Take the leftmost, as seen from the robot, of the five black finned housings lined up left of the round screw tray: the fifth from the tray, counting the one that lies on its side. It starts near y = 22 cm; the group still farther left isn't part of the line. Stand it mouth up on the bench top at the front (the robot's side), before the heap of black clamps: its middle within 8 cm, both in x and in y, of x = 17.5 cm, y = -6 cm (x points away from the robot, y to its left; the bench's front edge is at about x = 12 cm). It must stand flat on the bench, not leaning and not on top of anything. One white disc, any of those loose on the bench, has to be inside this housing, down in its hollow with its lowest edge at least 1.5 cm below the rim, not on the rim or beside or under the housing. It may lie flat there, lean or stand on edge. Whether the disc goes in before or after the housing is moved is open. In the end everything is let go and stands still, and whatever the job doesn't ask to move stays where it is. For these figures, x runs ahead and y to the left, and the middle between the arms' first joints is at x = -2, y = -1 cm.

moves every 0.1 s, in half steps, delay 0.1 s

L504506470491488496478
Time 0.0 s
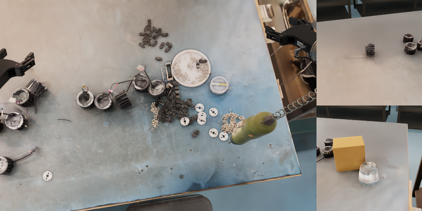C575 R579669344470561573592500538064e598646240 L417667323512560579599500486064e427646218

L505512440479478492478
L510518427475476491485
L507518428475474491500
L507518428473476491500
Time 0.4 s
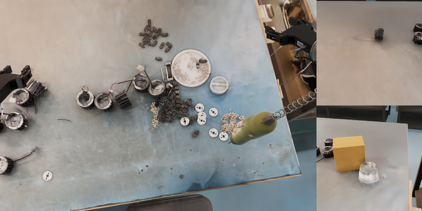C575 R579669344470561573592500538064e598646240 L418668311504570572600493502043e428647218

L507516428473476491500
L507512428475476493500
L509514428475476493500
L509512428477474492500
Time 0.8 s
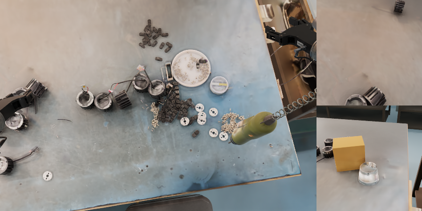C575 R579669344470561573592500538064e598646240 L420672294496583555596487525042e429647220

L507512430477474492500
L509514428475476491500e479484506
L509512428475476491500e440470485
L503510427475476493500
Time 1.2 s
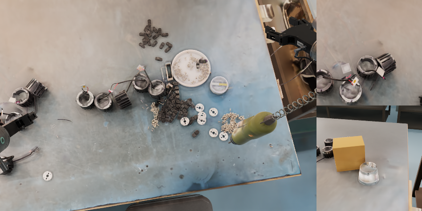C575 R579669344470561573592500538064e598646240 L422675282494591541589486544042e426644221

L498512424475476493500
L500512425475476493500
L502512423473476493500e444452475
L498504455484488497500
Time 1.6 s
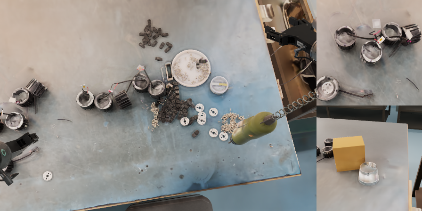C575 R579669344470561573592500538064e598646240 L424677266494597523577490562042e413636216

L497504463489490496500
L504508456485484493500
L503508454483484495500e478478486
L501504474490492498500
